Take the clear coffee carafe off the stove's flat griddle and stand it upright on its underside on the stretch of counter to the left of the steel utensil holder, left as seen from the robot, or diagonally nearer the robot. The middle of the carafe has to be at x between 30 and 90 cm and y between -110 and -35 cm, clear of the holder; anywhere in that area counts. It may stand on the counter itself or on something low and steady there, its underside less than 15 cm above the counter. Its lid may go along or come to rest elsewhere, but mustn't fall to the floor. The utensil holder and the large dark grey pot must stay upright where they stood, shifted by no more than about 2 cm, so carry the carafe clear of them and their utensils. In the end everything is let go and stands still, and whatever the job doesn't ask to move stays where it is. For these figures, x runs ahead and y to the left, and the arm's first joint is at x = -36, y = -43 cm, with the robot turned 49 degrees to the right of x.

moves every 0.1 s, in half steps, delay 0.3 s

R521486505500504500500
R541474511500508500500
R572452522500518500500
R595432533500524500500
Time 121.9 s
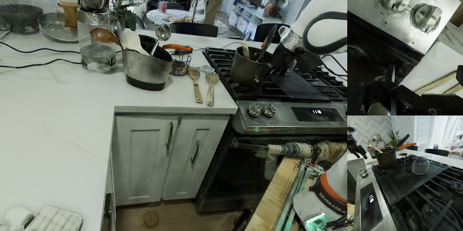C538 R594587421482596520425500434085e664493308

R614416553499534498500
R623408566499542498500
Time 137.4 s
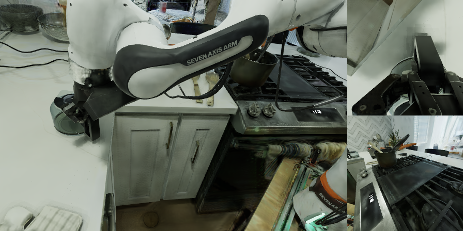C538 R452599353480596517437500422026e584514348

hold
hold
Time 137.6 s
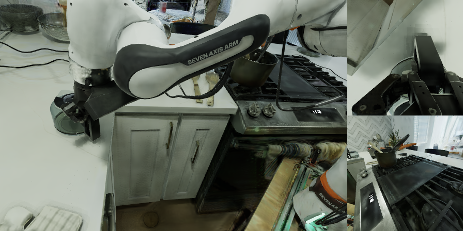C538 R452598353480596517437501422026e584514348

hold
hold
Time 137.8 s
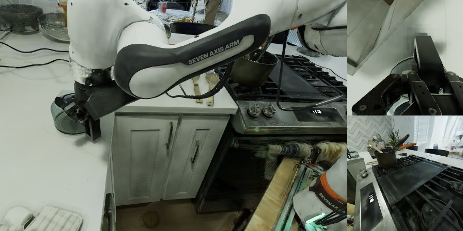C538 R453598353480596517437501422026e584513348

hold
R499498498497500499525
R499498498497500499525
R499496498497500499534
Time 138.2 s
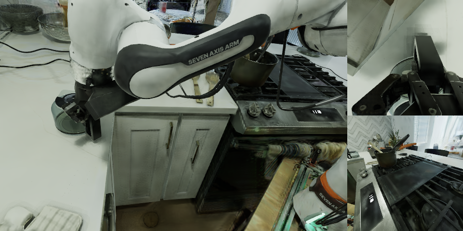C538 R453598354480596517437501422026e584513348

R500498496497500499526
R504486491496500497525
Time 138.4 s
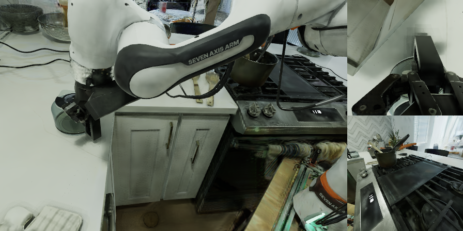C538 R453598354480596517437501422030e584513348

R510474488496500497516
R518442482498500496515
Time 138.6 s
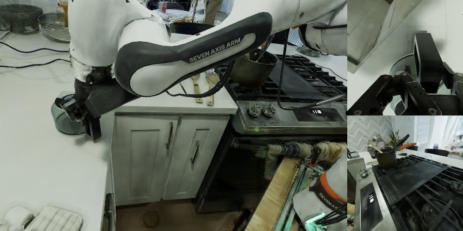C538 R452597354479596518437501422048e585513348

R527414478497500495508
R535398476498500492515
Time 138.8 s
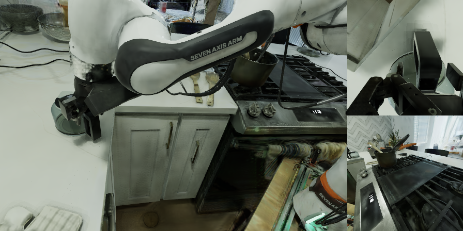C538 R452595354478596518437500422065e585512347

R537392475498500492508
R527428482498498492507
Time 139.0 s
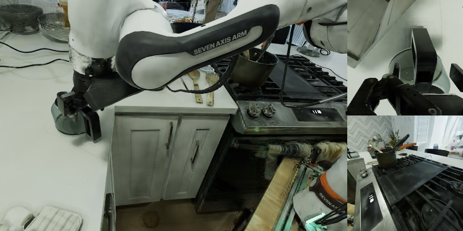C538 R452591353477596517437499423074e587511347

R519468488496498493500
R510502493496498493500
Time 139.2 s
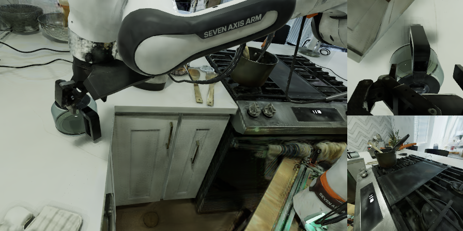C538 R454582351477596518437499423082e589508345

R505520497496500491500
R505524497496500491500
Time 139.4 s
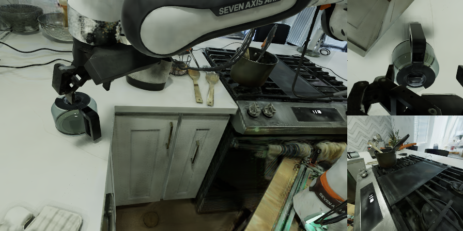C538 R456574350477596518437500423085e592505343

R504524498496500491500
R499518498497498495500
